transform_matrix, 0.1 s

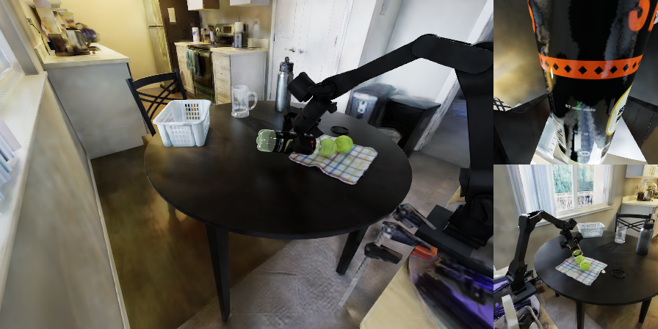R 492 94 72, 50 12 -86, -78 50 -38, 71. Camera 66 591 410, 66 -51 -56, -61 -79 0
matrix: -0.382 -0.779 0.497 0.492 -0.859 0.498 0.120 0.094 -0.341 -0.381 -0.859 0.072; gripper: 0.071

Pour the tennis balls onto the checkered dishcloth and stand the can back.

matrix: -0.377 -0.771 0.513 0.502 -0.839 0.519 0.163 0.111 -0.392 -0.369 -0.843 0.079; gripper: 0.060
